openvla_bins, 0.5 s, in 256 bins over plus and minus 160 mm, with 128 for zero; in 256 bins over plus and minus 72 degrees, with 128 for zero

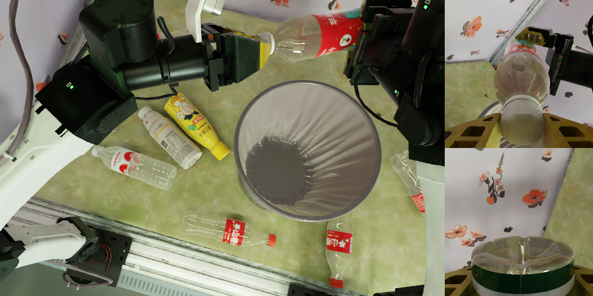R 218 -188 446, -1 -69 73, 1 73 69, 52. L 51 -142 403, 94 -23 23, 32 52 -79, 29. Camera 773, 1 -25 -97

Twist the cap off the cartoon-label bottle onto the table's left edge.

130 128 128 128 128 128 101 127 129 128 28 152 104 25
